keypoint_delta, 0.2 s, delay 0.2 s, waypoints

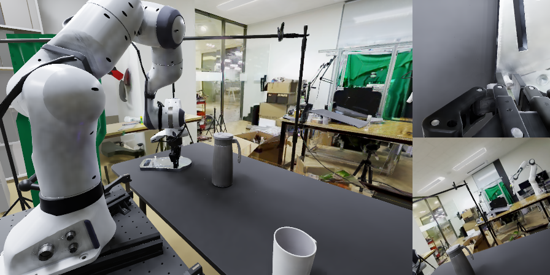R -160 420 954, 0 100 0, 14 0 99, 12. Camera 456, 0 27 96, 100 0 0

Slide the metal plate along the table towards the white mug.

R500450500493500458507500542
